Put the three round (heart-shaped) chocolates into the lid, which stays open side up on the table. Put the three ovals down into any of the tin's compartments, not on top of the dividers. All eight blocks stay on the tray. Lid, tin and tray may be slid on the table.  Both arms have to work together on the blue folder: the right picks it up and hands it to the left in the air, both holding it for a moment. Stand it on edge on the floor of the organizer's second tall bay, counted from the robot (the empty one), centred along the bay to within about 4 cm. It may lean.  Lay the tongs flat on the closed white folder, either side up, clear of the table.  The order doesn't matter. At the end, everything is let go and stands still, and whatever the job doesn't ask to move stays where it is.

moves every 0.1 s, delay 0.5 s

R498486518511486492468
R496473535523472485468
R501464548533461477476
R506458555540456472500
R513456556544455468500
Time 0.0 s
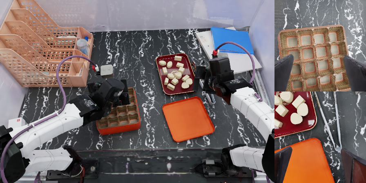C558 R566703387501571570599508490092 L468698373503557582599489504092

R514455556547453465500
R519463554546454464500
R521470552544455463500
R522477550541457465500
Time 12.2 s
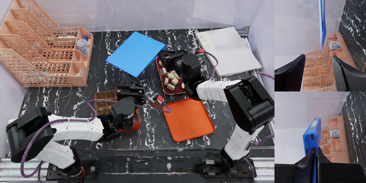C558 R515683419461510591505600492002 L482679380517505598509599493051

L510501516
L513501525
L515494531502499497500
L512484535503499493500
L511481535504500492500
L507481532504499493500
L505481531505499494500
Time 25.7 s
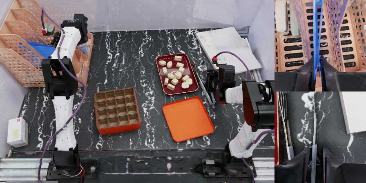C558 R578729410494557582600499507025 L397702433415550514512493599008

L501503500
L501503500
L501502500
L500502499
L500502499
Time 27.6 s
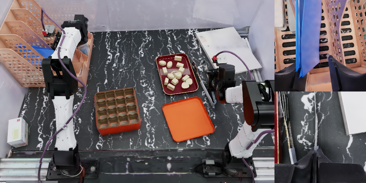C558 R579728410495557582600499507003 L398705433417554514513493599038

R521478531499493502498 L520474489495512487500
R536496551493494502498 L501462474493515483500
R541509558489494502498 L487444466495517480500
R538517557486492503498 L481431465501520480500
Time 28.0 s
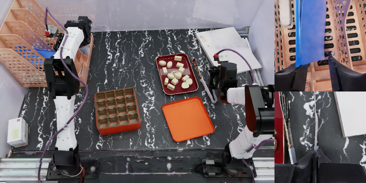C558 R578723411495553584600499507003 L400704430416552512512497599038

R536519554485492504498 L481430466504524481500
R536514556487492504498 L488444463505531485540
R537511558489492504498 L494454464505536488540
R537503562496493502498 L498462462508541493540
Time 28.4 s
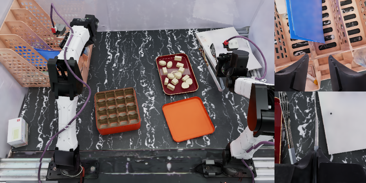C558 R587710422492548588600501508003 L409701427422560517525505597038

R537496564502494500498 L499462463512544497517
R523509543502495500498 L502471459515545504512
R511522524500495501498 L504476457518546509500
R498535503496495502498 L508491456518542513500
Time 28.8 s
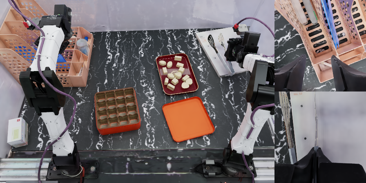C558 R602713444490555583599504509003 L401682412436571529542501591061

R494538498496495502498 L510502457517538514500
R494532498497495502498 L509505469515528512500
R494528497498496502498 L507505479513521509500
R494523497498496501498 L505496498511514506500
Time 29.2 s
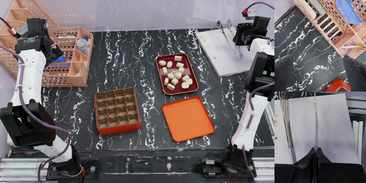C558 R615711464490552585599502510003 L398677393451571550570497572091

R494519497498496501498 L505491508510511503500
R494515498499496501498 L505487514508508501500
R495513498499496501498 L505488514508507500500
R495513498499496501498 L504490512507505499500
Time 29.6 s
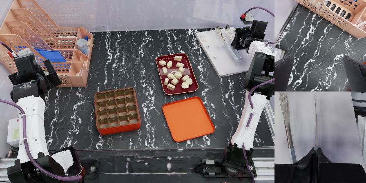C558 R615719464489555583599504511003 L398682373460562568586501550091

R494513498499496501498 L505490512507505499500
R495513497499496501498 L504491510506504499500
R496510497499497501498 L503494507504503499500
R498505499 L502496504502502499500
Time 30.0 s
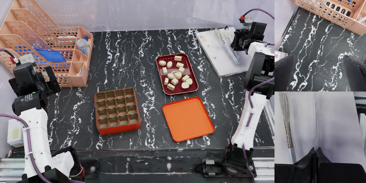C558 R615722464488556582599504511003 L398683371461557572589503545091

L501499501
R501496501
R501497501
R502497501
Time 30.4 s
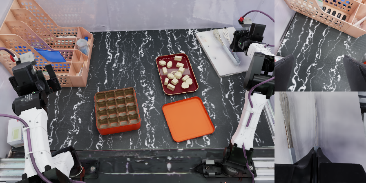C558 R614724464486556581599505513003 L399681373464554576591502542091

R501497501
R502497501
R502497501
R501497501
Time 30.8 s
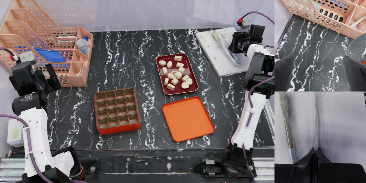C558 R613725463484557581599506515003 L400680374466553578592500540091

R501498501
R501498501
R501498501
R501498501
R501497501
R501498501
R501498501
R501498501
R501498501
R501498501
R501498501500501500516 L500498501
R500498501500501500516 L500498501
R500499500500501500514 L500498501
L500498501
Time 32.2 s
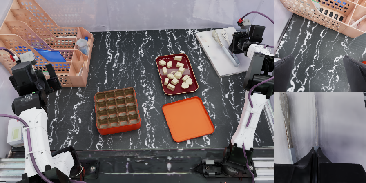C558 R613725463484556581599506515003 L400681374466554577592500540091

R500503498 L500498501
R500503498 L500498501
R499502498 L500498501
R499491497500500500500 L500497501
R498480497502500499500 L500497501
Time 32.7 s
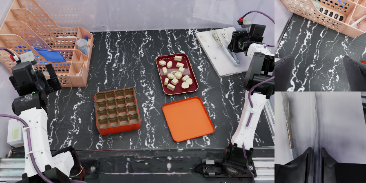C558 R613724464485556582599505515018 L400681374466554577592500540091

R501464498504502498500 L500498500
R503448499507503498500
R498441492507507498500
R492441485506510498500
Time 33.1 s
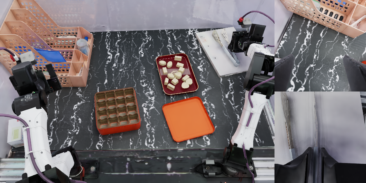C558 R614724464485556582599505515018 L400681374466554577592500540091

R472462466499513500500
R455482454494514502500
R437500445490514504529
R431506443489514504529
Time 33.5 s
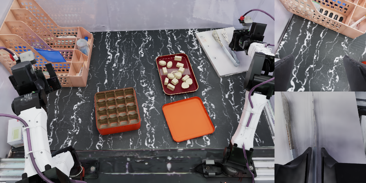C558 R614719464487554583599503513018 L400680374466553577592500540091

R437507442490515504522
R444507440490517504500
R447508438489518503500
R447511436487519503500
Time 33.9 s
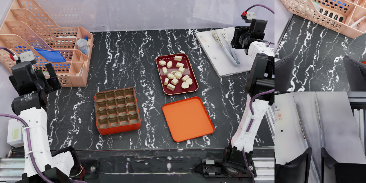C558 R608709454498555583600503501021 L400680374466553577592500540091

R445514434486518503500
R445517431486518503500
R446517433487515502500
R447515437488512500500
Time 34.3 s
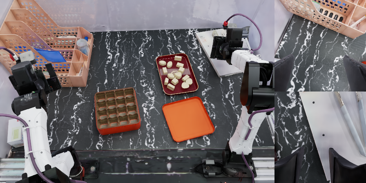C558 R586712437503564577599506491046 L400680374466553577592500540091

R457510450491507499500
R468508460492504498500
R489507472494504498500
R501505480495504497500
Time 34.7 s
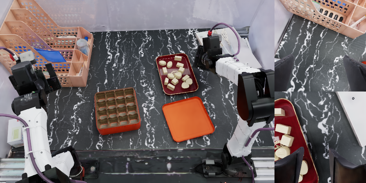C558 R566714421508571570598509480046 L400680374466553577592500540091

R509503486497504496500
R509503487497503496500
R508502488497502496500
R508502488497502496500
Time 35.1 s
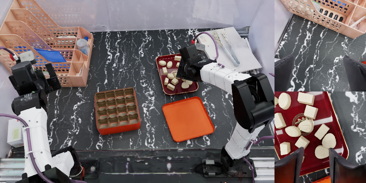C558 R549715410508575566597510477046 L400680374466553577592500540091

R507503489497501497500
R504503491498501498500
R501503494
R500502498
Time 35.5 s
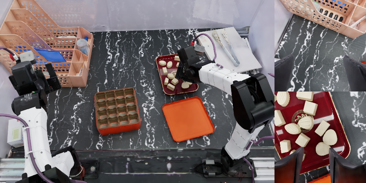C558 R548716408510576564596509475046 L400680374466553577592500540091

hold
hold
hold
R499510503499500499506
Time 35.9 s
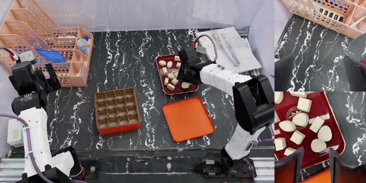C558 R550716405513577562596506473046 L400680374466553577592500540091

R498521505497500499506
R498528505495500498505
R498536504494500497500
R498532504495500498500
R497525505497500499500
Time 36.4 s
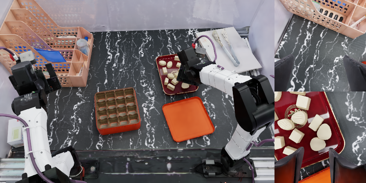C558 R550717405513577562596506473047 L400680374466553577592500540091

R497518505498499499500
R498516504
R498513504
R498510504
